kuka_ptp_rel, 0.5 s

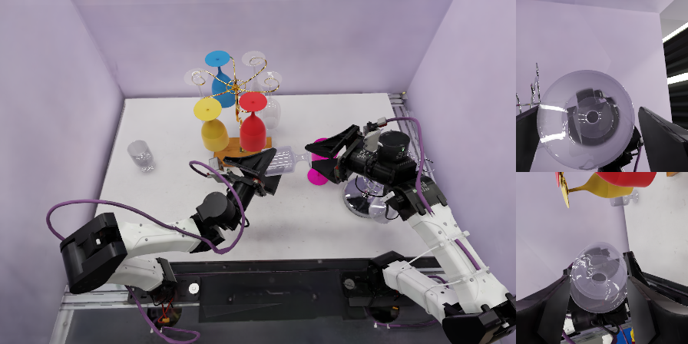R joints 20 49 55 -25 -25 79, 232 -108 335, 67 69 -29, -16 -25 -96, 56. L joints -62 74 29 59 -32 -93, 234 -13 313, 85 -49 22, -10 26 96, 90. Camera -204 25 954, 53 0 -84, -2 -100 -2

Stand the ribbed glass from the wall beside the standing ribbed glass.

R: PTP_REL {A1 0.26, A2 -0.02, A3 -0.04, A4 -0.09, A5 -0.15, A6 0.29}
R: GRIP(15.4)
L: PTP_REL {A1 -0.28, A2 0.39, A3 -0.18, A4 1.09, A5 -0.71, A6 0.25}
L: GRIP(26.3)
